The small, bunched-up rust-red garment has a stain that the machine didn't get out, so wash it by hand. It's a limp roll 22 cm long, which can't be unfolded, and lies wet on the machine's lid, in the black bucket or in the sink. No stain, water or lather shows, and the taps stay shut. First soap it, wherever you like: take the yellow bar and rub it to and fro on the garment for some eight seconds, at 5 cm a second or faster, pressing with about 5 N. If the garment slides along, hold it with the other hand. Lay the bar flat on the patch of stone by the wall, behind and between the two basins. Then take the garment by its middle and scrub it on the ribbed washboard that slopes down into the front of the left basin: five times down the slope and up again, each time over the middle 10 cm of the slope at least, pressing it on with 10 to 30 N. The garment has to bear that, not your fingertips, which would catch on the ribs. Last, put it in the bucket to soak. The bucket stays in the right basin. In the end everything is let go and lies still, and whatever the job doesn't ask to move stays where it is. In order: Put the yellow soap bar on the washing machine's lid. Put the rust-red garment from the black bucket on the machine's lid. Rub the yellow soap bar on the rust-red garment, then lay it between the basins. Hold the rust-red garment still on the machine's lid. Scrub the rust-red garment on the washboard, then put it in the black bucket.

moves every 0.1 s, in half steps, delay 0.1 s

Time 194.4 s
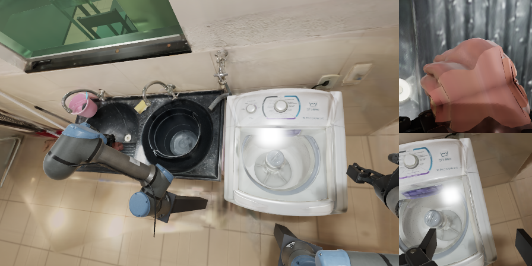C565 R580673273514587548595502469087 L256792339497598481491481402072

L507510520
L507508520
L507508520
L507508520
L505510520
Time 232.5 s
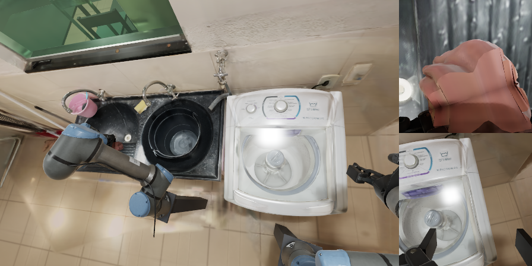C565 R580673273514587548595502469087 L256793339497598482492482402072

L507508516
L507510516
L507510516
L507508516
L507508516
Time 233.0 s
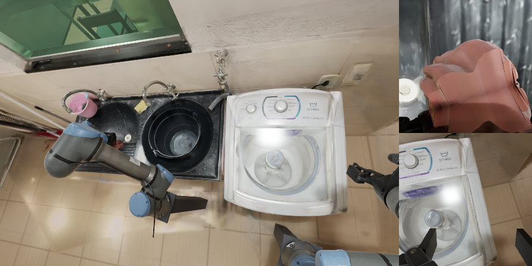C565 R580673273514587548595502469087 L257794343497598483492482402072

L507508516
L507510516
L507510516
L506504500
L505500482
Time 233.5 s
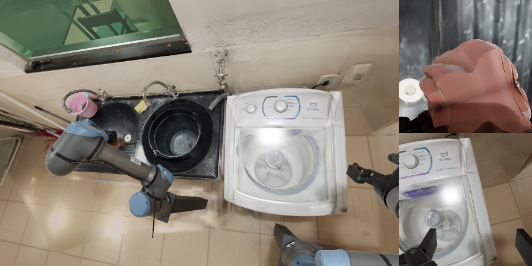C565 R580673273514587548595502469087 L257795346497598483492482402072

L504496468
L500496462
L500496462
L500496462
L501496460
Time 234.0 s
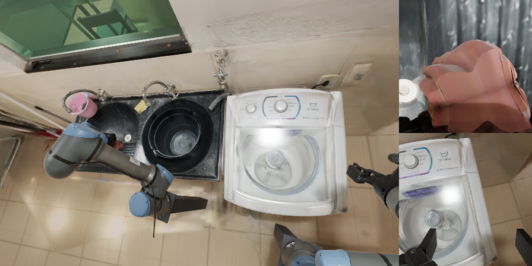C565 R580673273514587548595502469087 L257794341498599483491483402072

L499496460
L499494460
L499496460
L502496462
L500496464
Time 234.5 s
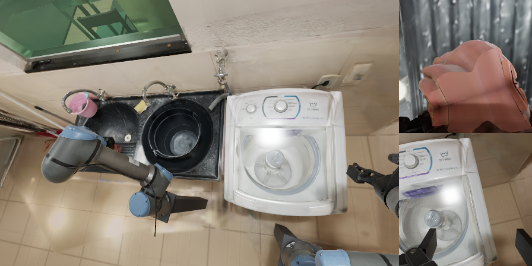C565 R580673273514587548595502469087 L256792334498599483491483402072

L502496466
L500496468
L502498470
L500498474
L500498476
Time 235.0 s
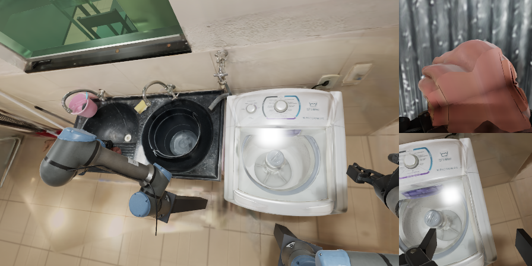C565 R580673273514587548595502469087 L256790328498599483491483402072

L501500480
L503500482
L503500482
L503500480
L501500482
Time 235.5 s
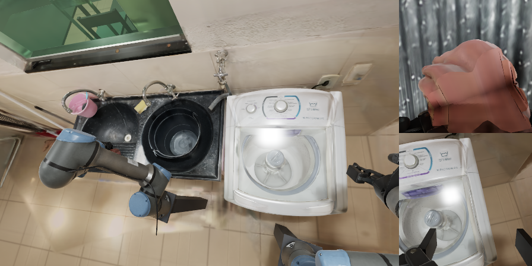C565 R580673273514587548595502469087 L255790325498599483491483402072

L501500482
L503500484
L503500484
L503502486
L501502488
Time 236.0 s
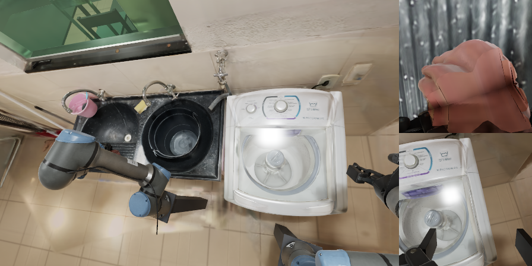C565 R580673273514587548595502469087 L255789323498599483491483402072

L501502488
L503500488
L503500486
L503500488
L501502488
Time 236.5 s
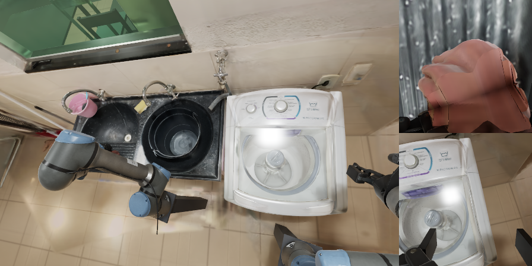C565 R580673273514587548595502469087 L255789321498599483491483402072

L501502488
L501500488
L503500488
L503500488
L503502490
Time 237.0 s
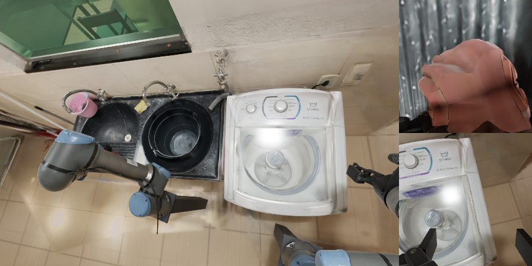C565 R580673273514587548595502469087 L255789320498599483491483402072

L503502492
L503502492
L504502494
L502502494
L502502494
L502502494
L502502496
L502502496
L502502496
L502502496
L502502496
L502502496
L502502496
L502504502
L504504506
L505506512
L505508516
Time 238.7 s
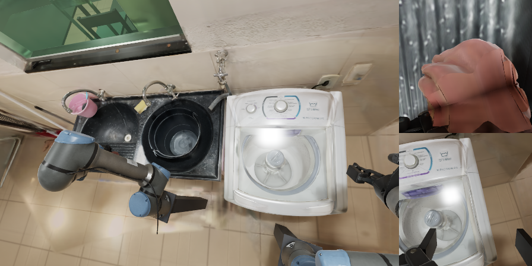C565 R580673273514587548595502469087 L255788320498598483491482402072

L505508516
L507508516
L507508516
L507510518
L507510518
